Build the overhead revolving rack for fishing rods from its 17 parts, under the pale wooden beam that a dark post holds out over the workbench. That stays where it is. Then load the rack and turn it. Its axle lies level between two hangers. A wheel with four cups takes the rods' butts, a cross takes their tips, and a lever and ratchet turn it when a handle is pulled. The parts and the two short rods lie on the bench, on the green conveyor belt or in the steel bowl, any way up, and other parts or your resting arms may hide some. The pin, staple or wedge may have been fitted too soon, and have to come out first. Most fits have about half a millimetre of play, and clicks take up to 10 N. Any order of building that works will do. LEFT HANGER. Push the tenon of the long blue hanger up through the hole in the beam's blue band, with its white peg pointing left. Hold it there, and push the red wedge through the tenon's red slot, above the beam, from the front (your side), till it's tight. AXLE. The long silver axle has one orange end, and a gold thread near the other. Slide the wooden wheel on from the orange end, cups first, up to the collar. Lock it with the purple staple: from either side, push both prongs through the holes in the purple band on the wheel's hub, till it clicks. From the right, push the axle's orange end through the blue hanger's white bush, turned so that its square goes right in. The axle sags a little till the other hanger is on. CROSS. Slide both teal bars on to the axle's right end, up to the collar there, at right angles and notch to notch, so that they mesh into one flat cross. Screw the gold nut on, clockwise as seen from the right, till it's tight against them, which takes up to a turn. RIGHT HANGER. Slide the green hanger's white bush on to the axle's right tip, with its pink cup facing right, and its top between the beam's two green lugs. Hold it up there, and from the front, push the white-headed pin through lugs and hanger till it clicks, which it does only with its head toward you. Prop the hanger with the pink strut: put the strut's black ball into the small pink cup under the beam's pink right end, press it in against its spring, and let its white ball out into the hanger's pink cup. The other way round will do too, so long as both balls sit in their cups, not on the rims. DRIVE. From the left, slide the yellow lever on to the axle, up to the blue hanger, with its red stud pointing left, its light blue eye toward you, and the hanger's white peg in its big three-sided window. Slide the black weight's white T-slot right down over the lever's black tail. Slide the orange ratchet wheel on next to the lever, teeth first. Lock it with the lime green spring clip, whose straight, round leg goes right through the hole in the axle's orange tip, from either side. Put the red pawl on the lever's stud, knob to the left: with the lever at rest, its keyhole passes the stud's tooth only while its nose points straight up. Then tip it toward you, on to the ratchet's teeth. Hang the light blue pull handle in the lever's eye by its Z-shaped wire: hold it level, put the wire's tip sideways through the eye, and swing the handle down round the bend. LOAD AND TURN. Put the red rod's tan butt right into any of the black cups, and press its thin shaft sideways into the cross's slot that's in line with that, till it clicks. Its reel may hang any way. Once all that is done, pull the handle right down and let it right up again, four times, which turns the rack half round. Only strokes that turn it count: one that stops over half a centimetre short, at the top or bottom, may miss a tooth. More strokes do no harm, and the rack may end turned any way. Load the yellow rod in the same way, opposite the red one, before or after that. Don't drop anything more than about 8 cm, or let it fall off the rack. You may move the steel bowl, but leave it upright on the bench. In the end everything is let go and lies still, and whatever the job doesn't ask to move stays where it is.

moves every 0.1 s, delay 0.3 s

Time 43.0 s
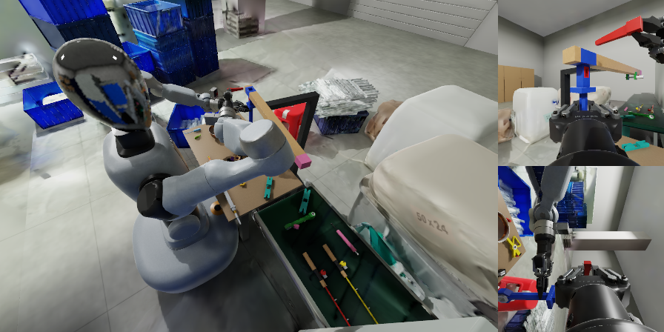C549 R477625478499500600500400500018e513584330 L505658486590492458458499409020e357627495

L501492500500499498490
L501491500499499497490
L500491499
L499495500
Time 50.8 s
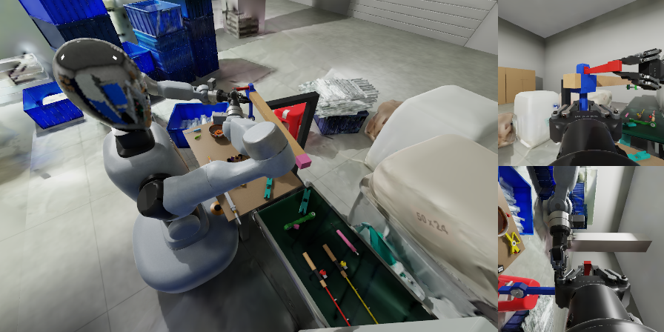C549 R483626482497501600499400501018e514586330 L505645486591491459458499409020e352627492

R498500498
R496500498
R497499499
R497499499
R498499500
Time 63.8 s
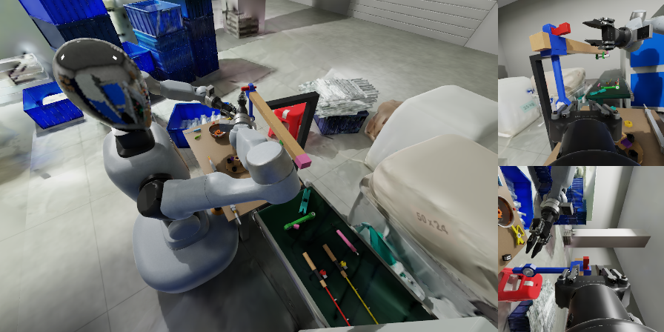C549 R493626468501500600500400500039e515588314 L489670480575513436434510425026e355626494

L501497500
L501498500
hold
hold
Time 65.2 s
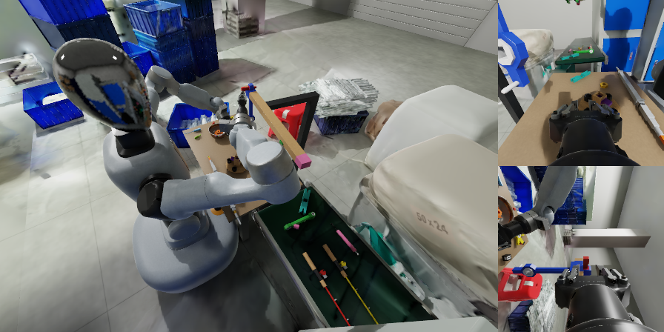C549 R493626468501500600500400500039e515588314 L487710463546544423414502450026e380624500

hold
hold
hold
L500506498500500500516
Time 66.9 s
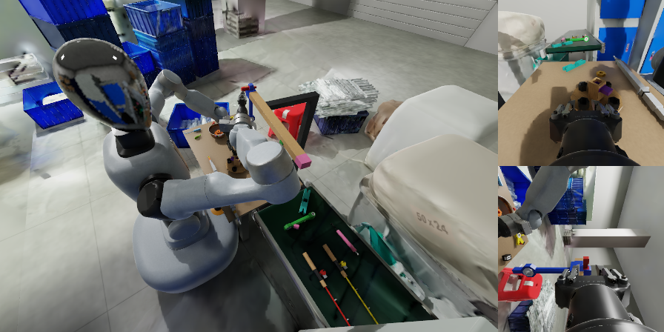C549 R493626468501500600500400500039e515588314 L488724456542547422412500452041e390628500

L500500501500500500471
L500500500500499500472
L500500500500500500472
L499500500500500500472
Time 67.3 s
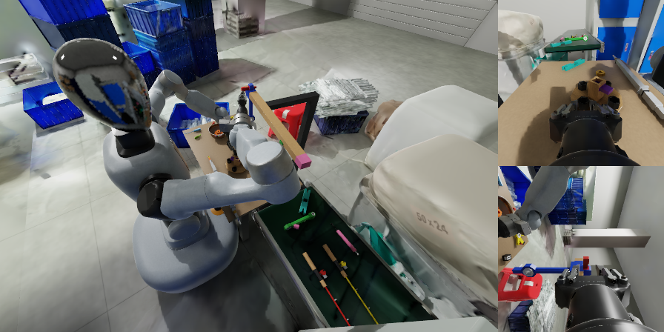C549 R493626468501500600500400500039e515588314 L488725456541547422412500453029e390628500

L500495501
L500490500
L500480500
L500474499
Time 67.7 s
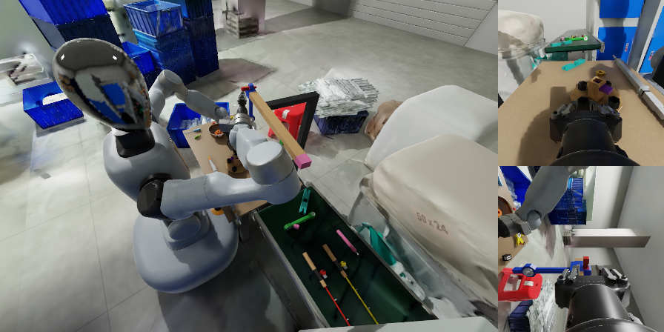C549 R493626468501500600500400500039e515588314 L488724456541547422412499453029e390628500

L501478501496493499490
L501485502493487499490
L497492503492484500490
L497492502492484499490
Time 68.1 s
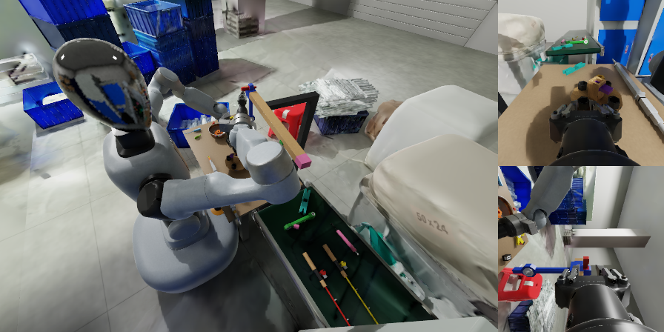C549 R493626468501500600500400500039e515588314 L488717457543547423413499451029e385626500

L496491501492484499490
L496491500492484500490
L497490500492484500490
L498490500492484499490
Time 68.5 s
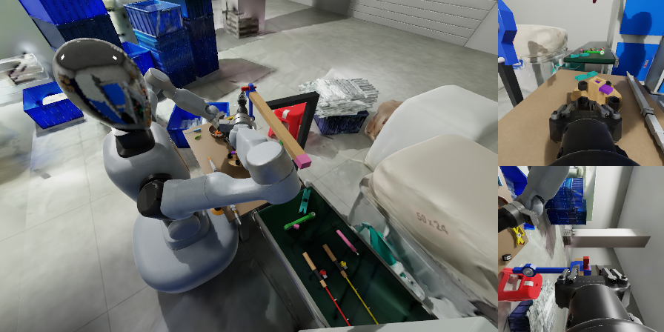C549 R493626468501500600500400500039e515588314 L488714459561538430426494433029e373627499

L497490500492484499490
L496491500492484500490
L497491500492484499490
L498490500492484499490
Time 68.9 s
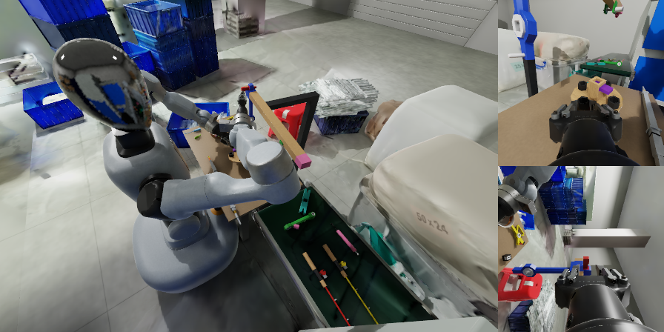C549 R493626468501500600500400500039e515588314 L487710461576531444445487418029e360628496

L498494498495491500490
L498497495
L500498498
hold
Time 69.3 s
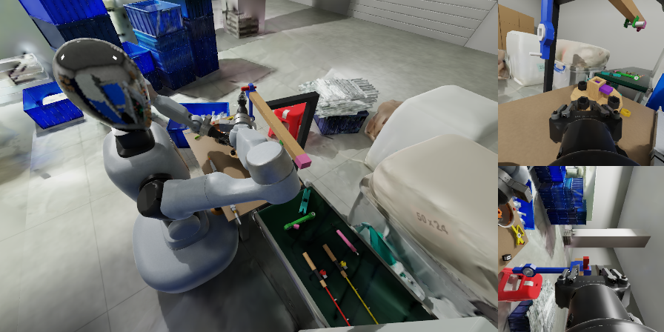C549 R493626468501500600500400500039e515588314 L486708463587526459464478409029e351629492

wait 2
R499506497499499498500e499499498
R496520488497496494500e498498493
R492538476495492491500e497498487
R489551466492490490500e496498484
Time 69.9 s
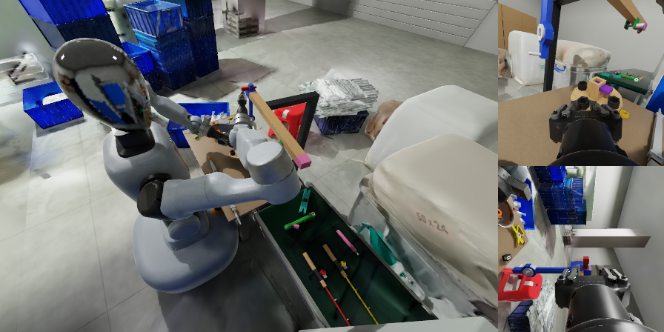C549 R493627468500500600499400500039e515587313 L486707462588526460465477409029e350629491

R487556461491490491500e496498483
R487550464492491493500e496498486
R492534474494494496500e498499491
R497514489497498499500e499499495
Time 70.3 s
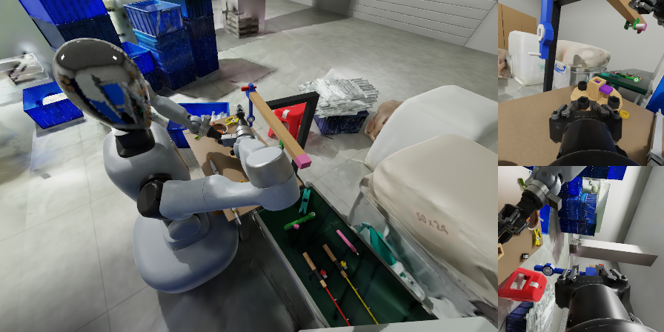C549 R488642458488508599485401506039e514587309 L486707462588526460465477409029e349629491

R500503498
hold
hold
hold
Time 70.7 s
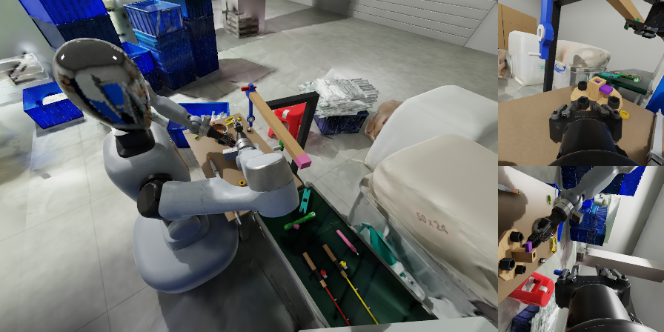C549 R485653450482516597479403512039e513587306 L486707462588526460465477409029e349629491

R504523493497499501500e504507501
R508575472490497505500e512524502
R508617450483496508500e518537501
R504605450484497508500e514534501
R501552474492499505500e507517500
R501514494
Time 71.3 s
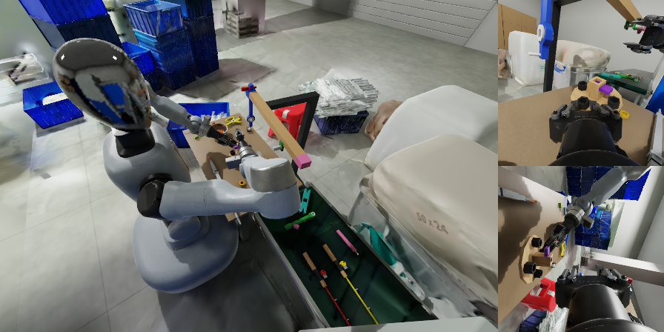C549 R486671443477523595481404519039e515591306 L486707462588526460465477409029e349629491

hold
hold
hold
hold
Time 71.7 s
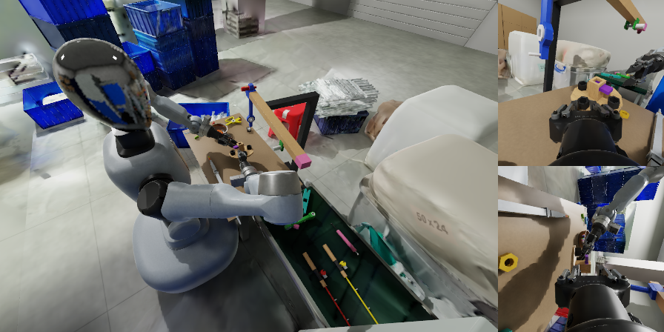C549 R487691433474532591486405529039e518599306 L486707462588526460465477409029e349629491

R498501507500500500478
R496503514500500500478
R494505518500500499485
R495507518
R494507519
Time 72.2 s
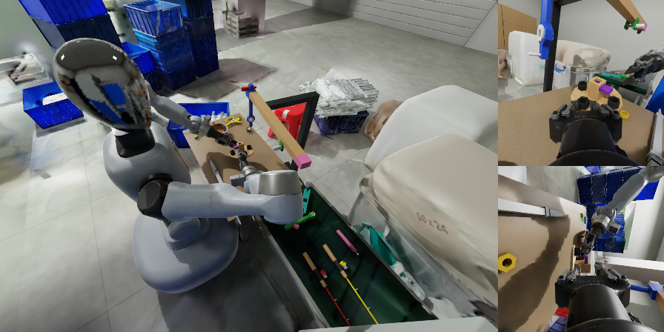C549 R486691435474531591487405528027e519599308 L486707462588526460465477409029e349629491

R494507519
R496505512
R497505510
R497505512
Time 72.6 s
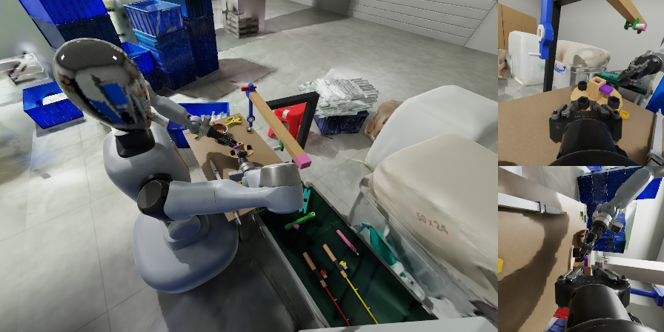C549 R484693442475531592486405528018e521602315 L486707462588526460465477409029e349629491

R496505512
R498503507
R499503505
R499503506
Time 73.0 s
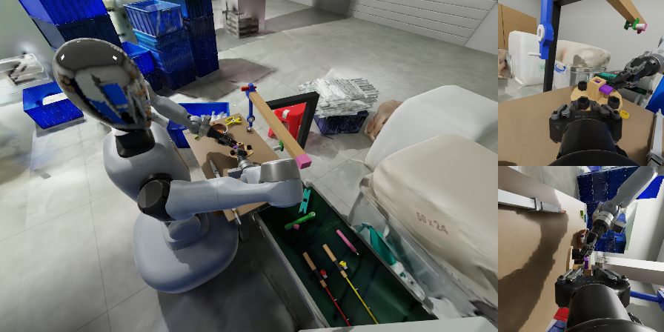C549 R483695447474531591486405528018e522604320 L486707462588526460465477409029e349629491

R498503507
R498503506
R499503504
R499503504
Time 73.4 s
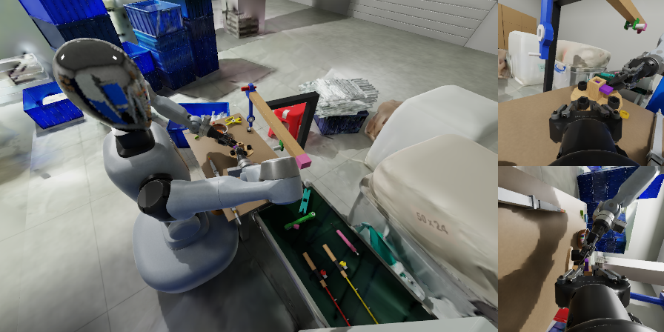C549 R482695449474531591486405528018e522605322 L486707462588526460465477409029e349629491

R499503505
R498502504
R499502502
hold
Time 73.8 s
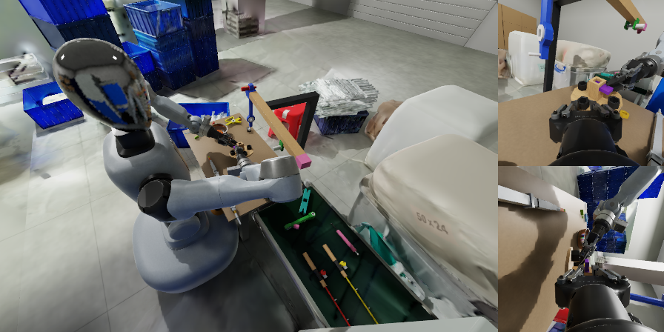C549 R482696451474531591486405528018e522606324 L486707462588526460465477409029e349629491

R501501501500500500481
R501501501500500500481
R500501500500500500490
R499500500500500500491
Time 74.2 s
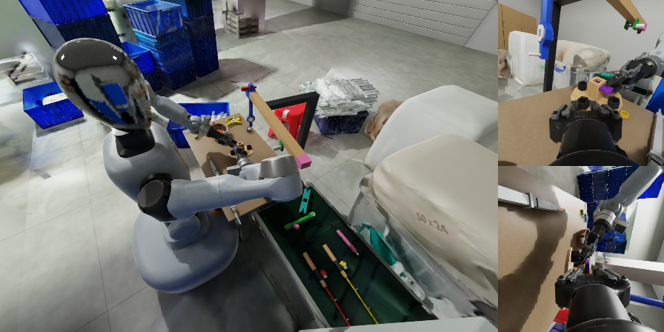C549 R481697451474531591486405528014e522606325 L486707462588526460465477409029e349629491

R499500500500500500491
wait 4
R499500499
R497500499
R496500498
R495500497
R494500497
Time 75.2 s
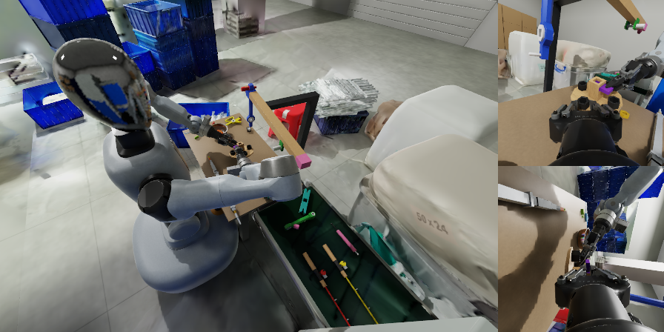C549 R482697452475531592486405528010e522606325 L486707462588526460465477409029e349629491

R494500497
R494499497
R494499497
R494500497
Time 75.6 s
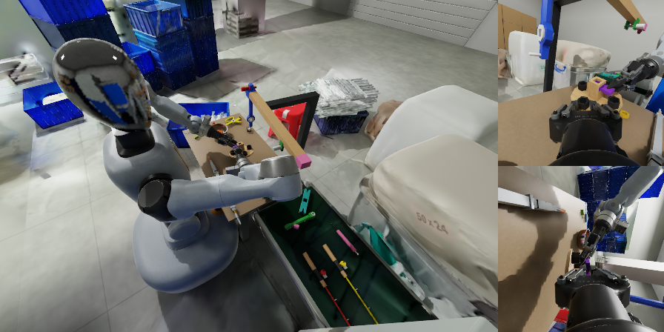C549 R480697451475531592486405528010e522606325 L486707462588526460465477409029e349629491

R494500497
R494500497
R494499497
R494499497
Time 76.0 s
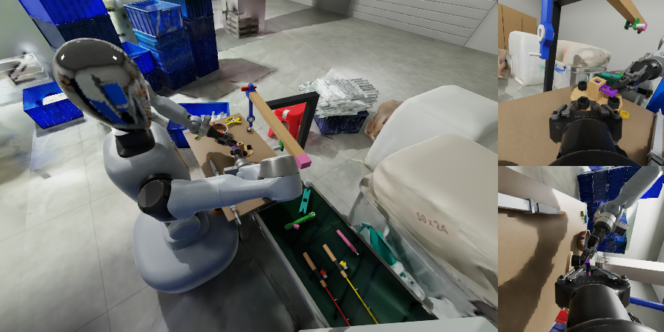C549 R479697450475531592486405528010e522606325 L486707462588526460465477409029e349629491

R494499497
R496500498
R498500498
R498500498
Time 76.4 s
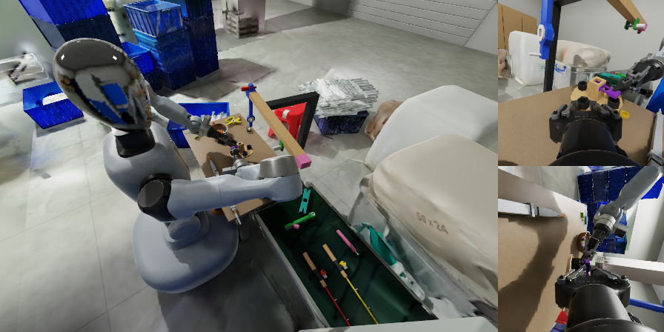C549 R477697450475531592486405528010e522606325 L486707462588526460465477409029e349629491

R498499499
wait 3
R496500498
R493500496
R491500496
R491500496
R491500496
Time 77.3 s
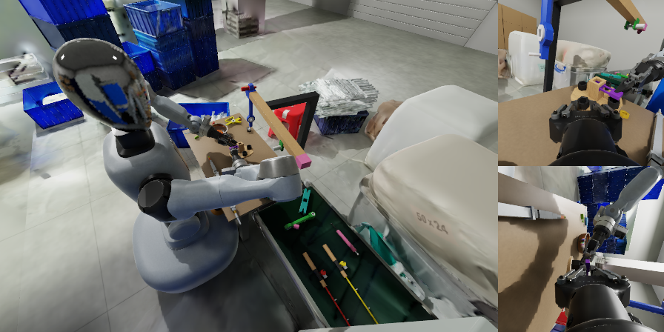C549 R475697449474531591486405528010e522606325 L486707462588526460465477409029e349629491

R492500496
R494494488
R496488481
R502485477
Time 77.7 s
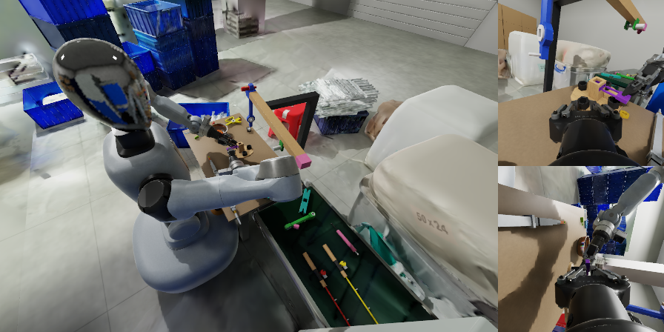C549 R472696447474531591486405528010e522606324 L486707462588526460465477409029e349629491

R505486478
R506489481
R505493489
R504494491
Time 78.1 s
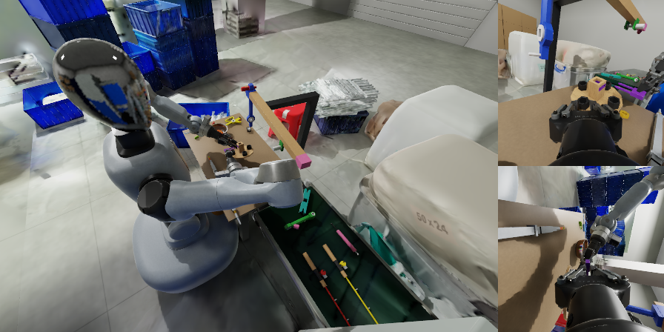C549 R470692440474531591486405528010e521603318 L486707462588526460465477409029e349629491

R504494491
R504495491
R504496492
R504496493
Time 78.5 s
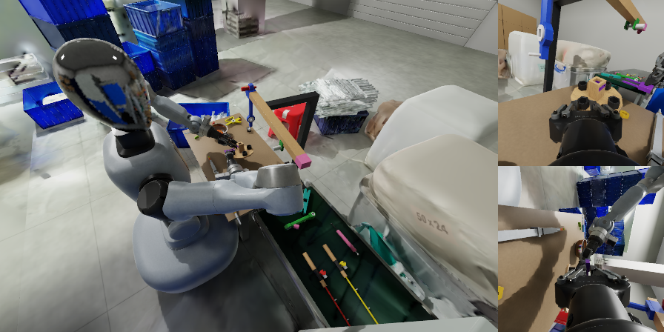C549 R471689435474531591486405528010e519599311 L486707462588526460465477409029e349629491

R504496495
R503497495
R503497495
R503497495
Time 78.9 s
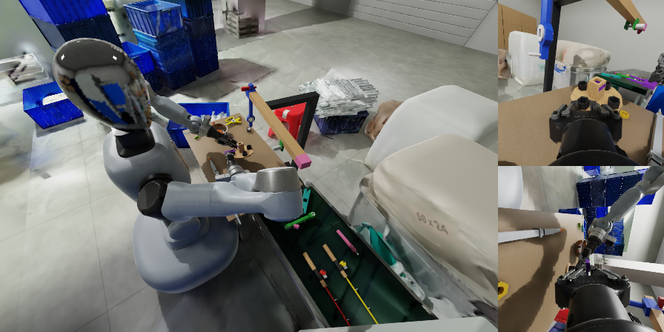C549 R471687432474531591486405528010e518597307 L486707462588526460465477409029e349629491

R503498497
R502500499
R502500500
hold
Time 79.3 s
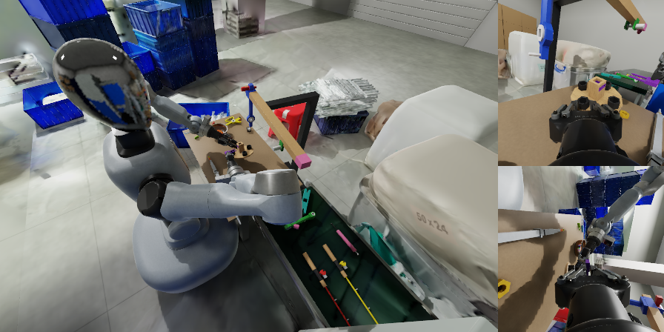C549 R472686430474531591486405528010e517596305 L486707462588526460465477409029e350629491

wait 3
L503500496500502500490e505499502
L510499486502507502490e515497507
L517498475506513506490e527491511
L521495469510518508490e538483514
L521493471514521510490e545472513
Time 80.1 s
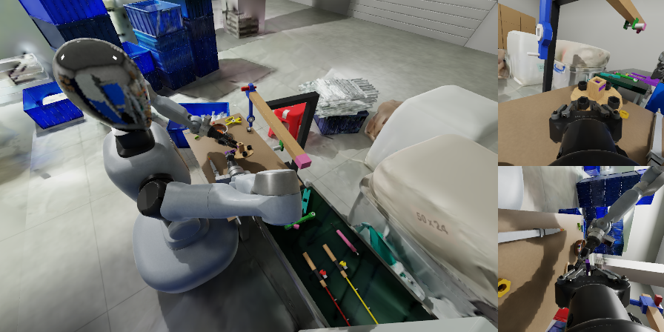C549 R472686430474531591486405528010e517596305 L487707461587527458463477410029e352628492

L516493482519520513490e548461509
L511491498523517514490e545450502
L505488514526514514490e538443494
L501484527527510514490e530442487
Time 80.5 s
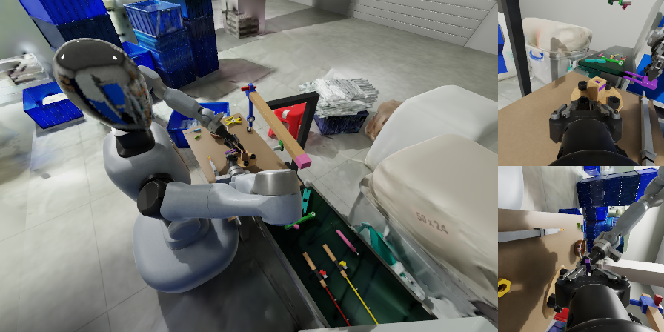C549 R472686430474531591486405528010e517596305 L494707449568546443444484419029e366620496

L499480534524505512490e521447483
L498480532519502508490e512458483
L498487523512500505490e505474488
L499494510505500502490e502489495
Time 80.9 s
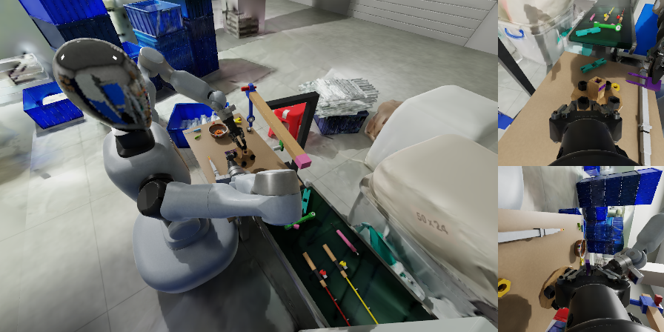C549 R472686430474531591486405528010e517596305 L495702455545577455432497427029e381600495

L499499503
hold
hold
hold
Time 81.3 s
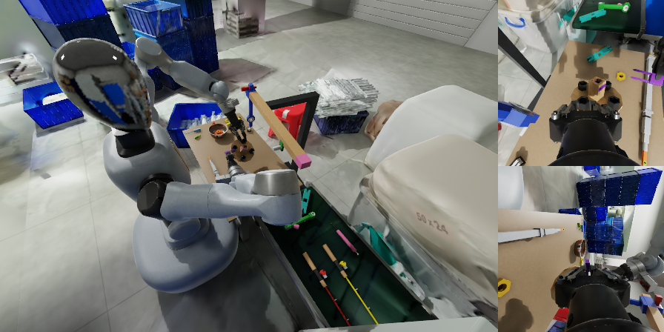C549 R472686430474531591486405528010e517596305 L494698462540585466431504428029e384589490

L497501502504502500490e502494497
L489501508515508502490e508477487
L478499518528516505490e514456473
L470489534539520508490e515440456
L464476552545520509490e509434441
L462460562546519508490e501437431
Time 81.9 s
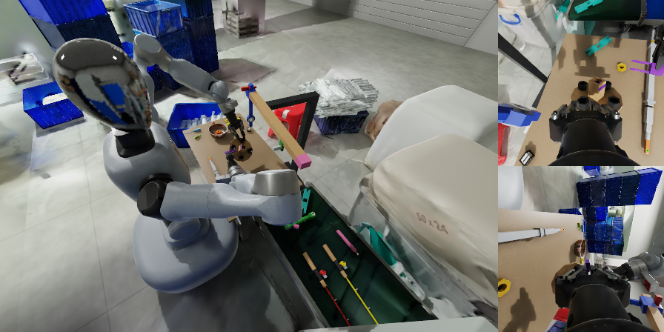C549 R472686430474531591486405528010e517596305 L491698466536591477425513435029e386583486

L461451563542515508490e494447429
L465452552534510507490e491461438
L476466532521505504490e493478459
L489486511508501502490e496492483
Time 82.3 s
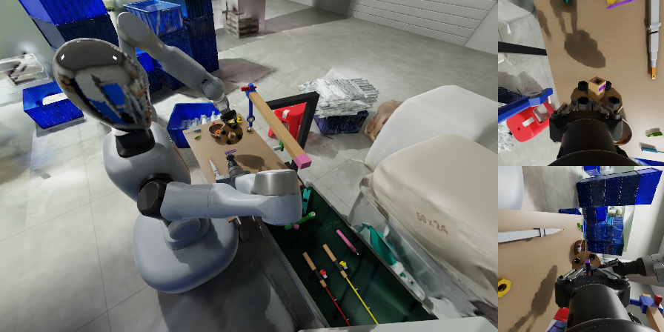C549 R472686430474531591486405528010e517596305 L478686488525592529409533475029e389559464

L497498502
hold
hold
hold
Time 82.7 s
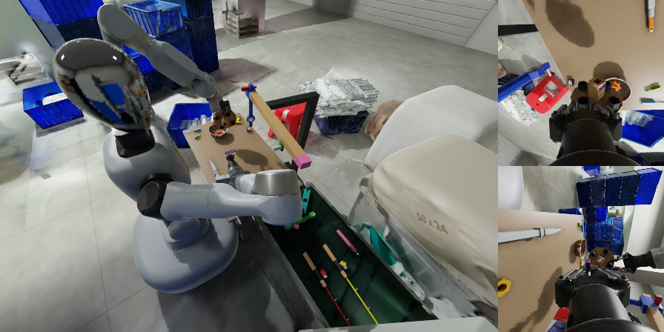C549 R472686430474531591486405528010e517596305 L470675499523583550406533490029e387550449

hold
R495511504495498494491
R489521507490496489491
R484521511489494487491
R484521511488495487491
R485520510487495487491
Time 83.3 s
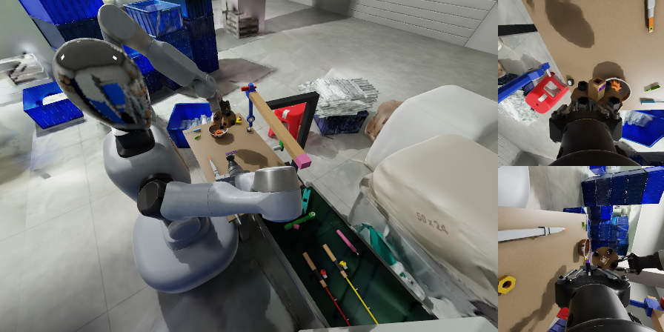C549 R472690430476538589481408533010e517594308 L470675499523583550406532490029e387550449

R484518509486495487491
R488515508486494488491
R488512506486493489491
R494508500486494489491
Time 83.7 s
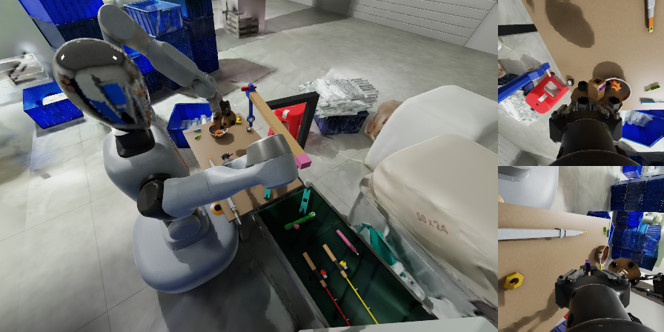C549 R468700433480559578463421549010e514586324 L470675499523583550406532490029e387550449

R494504495486493490491e488486513
R498502490486492490491e491490503
R499499488487491491491
R504500488488489491491
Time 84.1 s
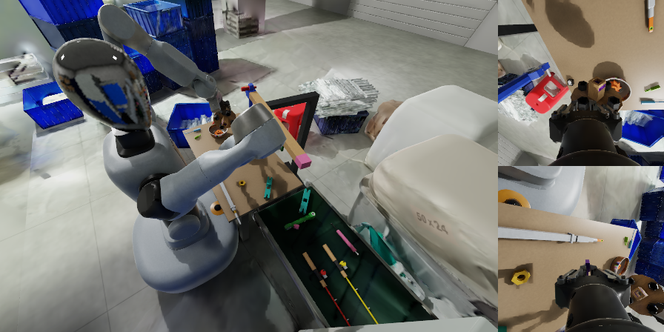C549 R464706432484578561448441562010e507577338 L470675499523583550406532490029e387550449

R509502489488488491491e496496504
R517506494489487492491e505507503
R517507499491487494491
R521511500492486492491
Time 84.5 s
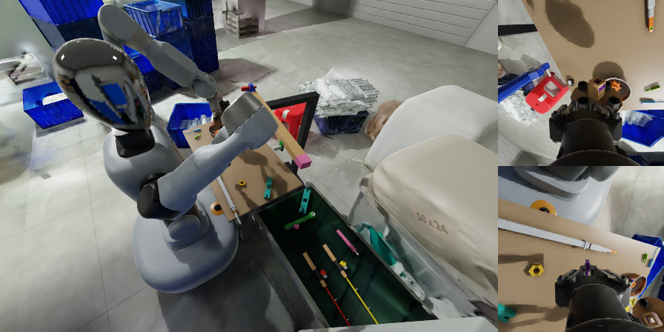C549 R465708425488590541432462563010e503572340 L470675499523583550406532490029e387550449

R521514498493486491491e510517510
R514510499496492494491e518523499
R506509503498493497491
R506510503497491495491
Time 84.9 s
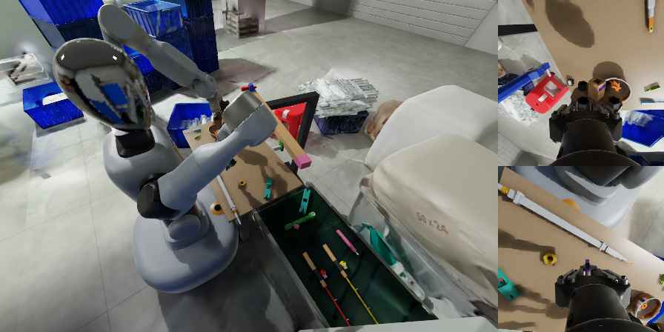C549 R473712422492596526417479552010e503574343 L470675499523583550406532490029e387550449

R508510502497492494491e510518507
R506508501498494495491e515522500
R500507504499496498491
R499506505498496498491
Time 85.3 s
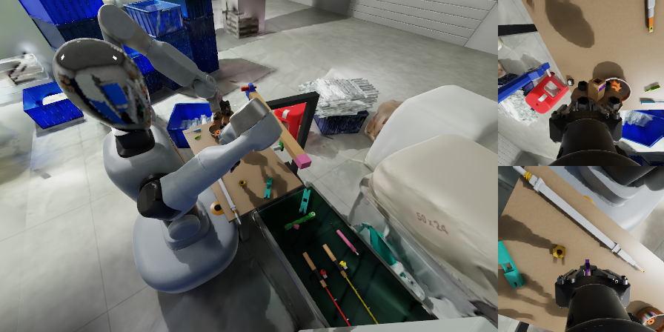C549 R478716422498598521410489542010e507579345 L470675499523583550406532490029e387550449

R501505504498496497491e508517505
R501505504498496496491e511521502
R498505505499497498491
R499505506499497498491
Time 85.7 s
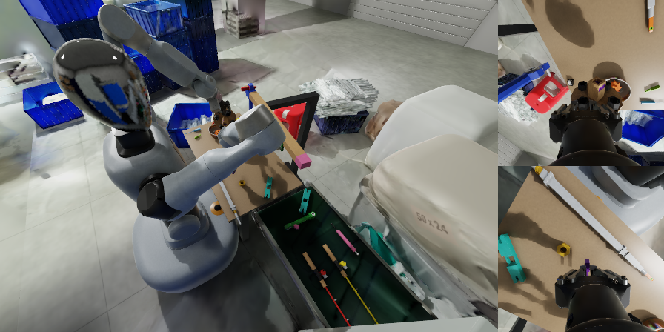C549 R480718423502598517407495537010e510585347 L470675499523583550406532490029e387550449

R499503504499498498491e507516502
R499502502e508515498
R496501502
R498500502
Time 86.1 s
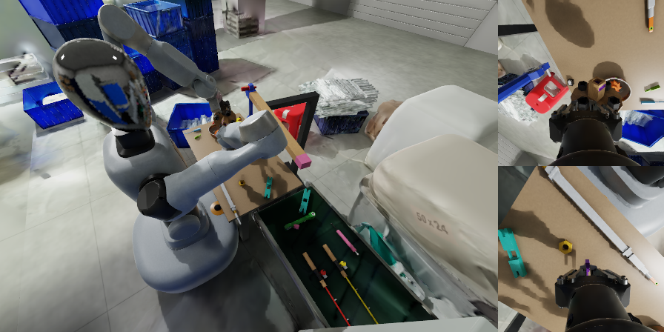C549 R481720424506599515406501534010e512590349 L470675499523583550406532490029e387550449

R499500502
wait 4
R499502500
R499504500
R500506500e508516496
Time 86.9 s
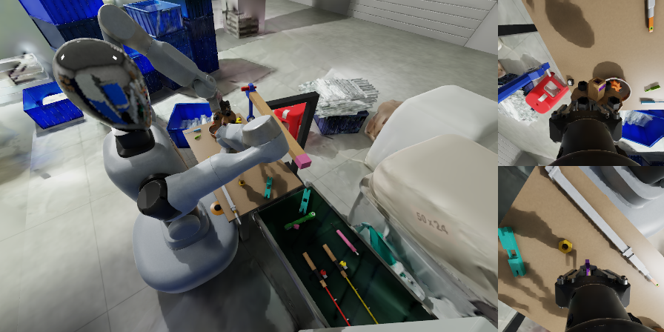C549 R480720424506599515406501533010e514594348 L470675499523583550406532490029e387550449

R500505499e510519494
R498505499
R499505500
R500506499
R501505499e507515495
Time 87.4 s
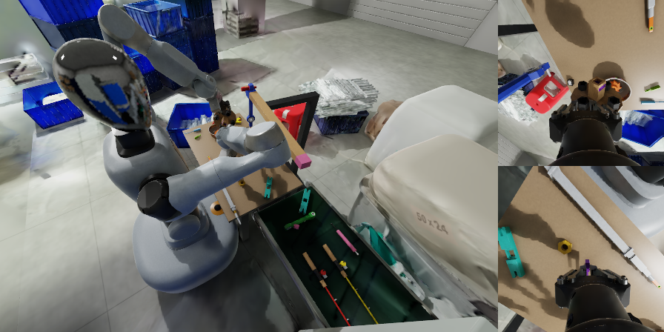C549 R480722424506599515406501533010e516598347 L470675499523583550406532490029e387550449

R500505499e508518494
R498506500
R499506500
R501504499
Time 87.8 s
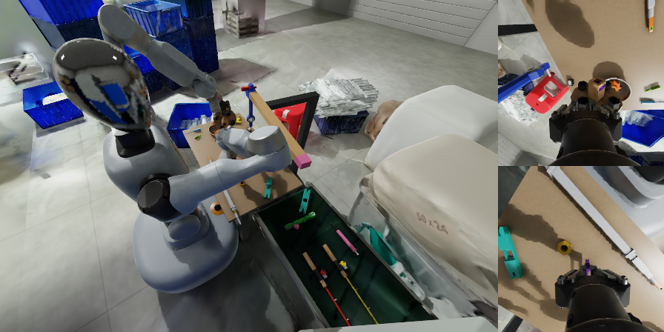C549 R480724424506599515405501533010e517602347 L470675499523583550406532490029e387550449

R501504499e504510496
R501504499e505512495
R499503500
R500503500
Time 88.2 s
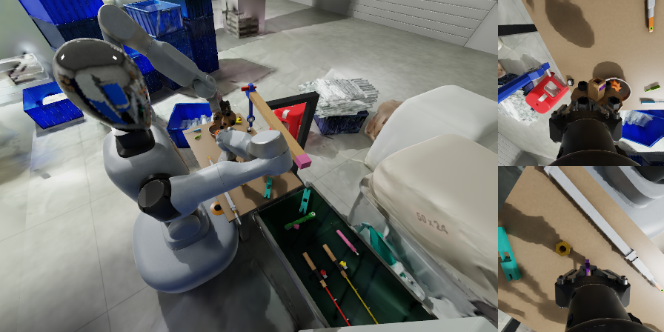C549 R480726424506599515405501533010e519606346 L470675499523583550406532490029e387550449

R501503500
R501503500
R501502500e503508496
R501502499e503508496
